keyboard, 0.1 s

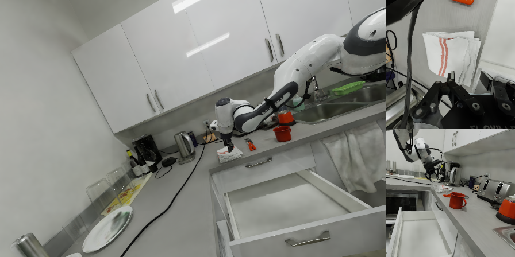R 115 312 746, -9 87 49, 2 49 -87, 54. Camera 413, -6 14 99, 93 38 0

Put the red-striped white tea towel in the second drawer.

> f2 w1
